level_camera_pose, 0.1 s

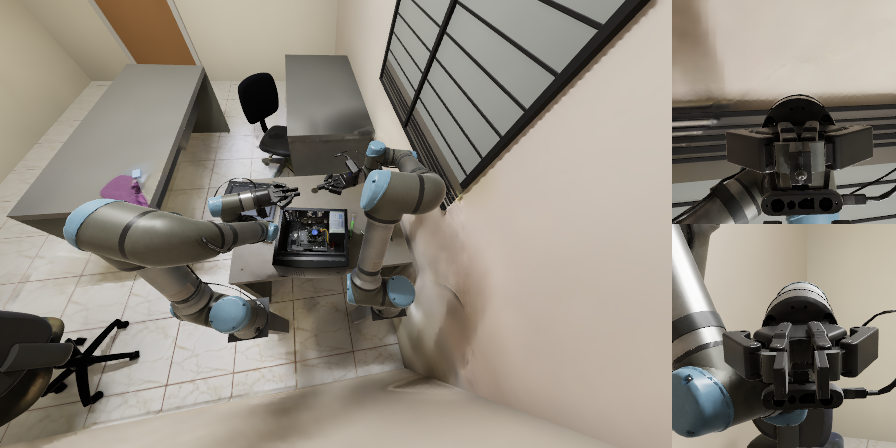R -28 688 581, -90 -9 -43, -43 -1 90, 1. L -127 669 534, 90 17 41, -41 -3 91, 22. Camera 1075, 5 87 50, 100 -6 0
R493672395410491457457499590001 L468667384590517541459497591022

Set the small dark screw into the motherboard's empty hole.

R492672395410489457457500590000 L469667384590516541458498591022
